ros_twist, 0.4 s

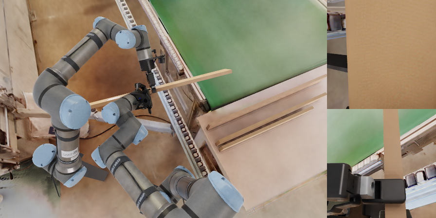R 472 -62 317, 77 -14 -63, -60 -48 -64, 19. L 496 -77 296, -61 -47 -64, -51 -39 77, 78. Camera 44 -314 1187, 38 15 -91, 37 -93 0

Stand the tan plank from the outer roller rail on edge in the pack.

right_twist: {linear: {x: 0.001, y: -0.005, z: 0.000}, angular: {x: 0.00, y: 0.00, z: 0.00}}
right_gripper: {position: 0.000}
left_twist: {linear: {x: -0.003, y: -0.002, z: 0.001}, angular: {x: 0.00, y: 0.02, z: -0.02}}
left_gripper: {position: 0.088}
